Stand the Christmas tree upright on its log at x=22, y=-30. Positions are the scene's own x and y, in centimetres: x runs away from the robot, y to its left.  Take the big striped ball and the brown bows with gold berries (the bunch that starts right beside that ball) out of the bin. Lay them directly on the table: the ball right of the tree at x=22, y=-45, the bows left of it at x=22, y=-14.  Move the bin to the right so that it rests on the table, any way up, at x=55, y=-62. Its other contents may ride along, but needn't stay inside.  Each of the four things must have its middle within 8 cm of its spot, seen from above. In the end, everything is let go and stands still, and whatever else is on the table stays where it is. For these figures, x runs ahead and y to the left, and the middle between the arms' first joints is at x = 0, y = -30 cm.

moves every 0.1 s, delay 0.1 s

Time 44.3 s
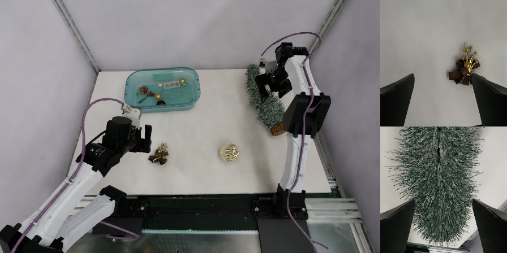C560 R588691396494599515595501532084 L446678340513567573598500482083

R500522494495499497500
R500523495496499497500
R500523496496499497500
R499522496496499497500
R499519497496499497500
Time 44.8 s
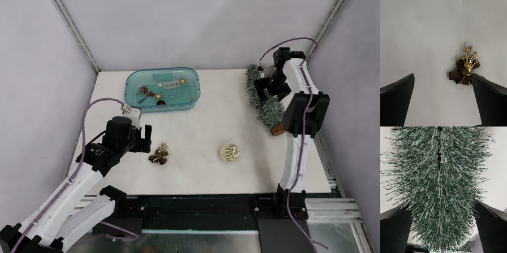C560 R588696396494599513595502532084 L446678340513567573598500482083

R499519496496499497500
R499519495496499497500
R499518494496499497500
R499515493496499497500
R499512494496499497500
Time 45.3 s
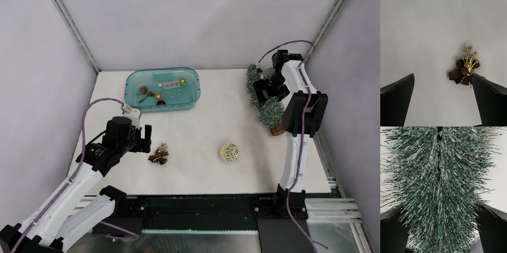C560 R588699397494599513595502532084 L446678340513567573598500482083

R499511493496499497500
R499510493496499497500
R499509493496499497500
R499509493496499497500
R499508493497499497500
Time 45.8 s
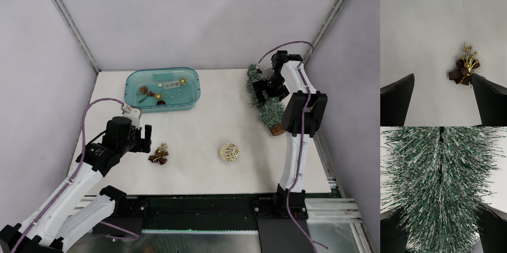C560 R588700396494599512595501533084 L446678340513567573598500482083

R499507494497499498500
R500503497
R501498501
R501497501
R501497501
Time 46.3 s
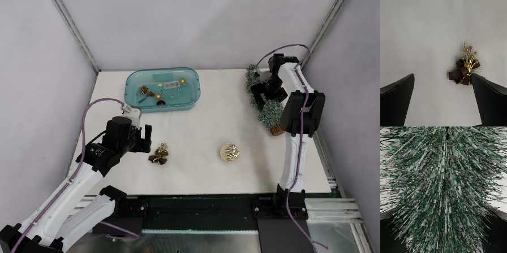C560 R587702395496600509594501533084 L446678340513567573598500482083

R501497501
R501497501
R501497501
R501497501
R501497501
R500497501
R500498500
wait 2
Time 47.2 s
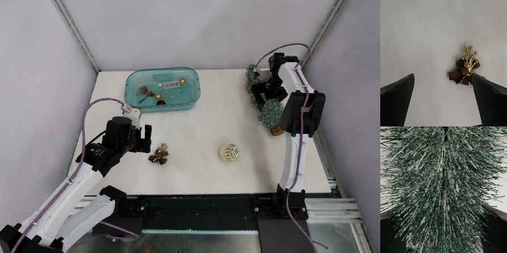C560 R587702395496599510594500534084 L446678340513567573598500482083

hold
R500500499500501500460
R500500500500501500460
R500500500500501500460
R500500500500500500460
R500500500500500500460
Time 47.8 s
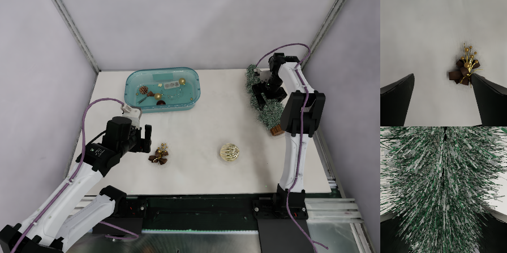C560 R587702395496599510594500534076 L446678340513567573598500482083

R500500500500500500460
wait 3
R499483498503497504490
R499467497507494507490
R495446493511490512490
R493425491515488516490
